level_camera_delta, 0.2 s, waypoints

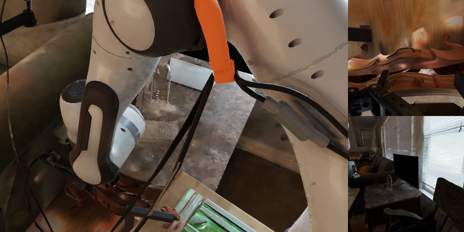R -131 821 509, 3 100 5, -84 0 55, 85. Camera 875, 8 73 68, 99 -10 0

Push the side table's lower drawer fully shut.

R500500501500500500499
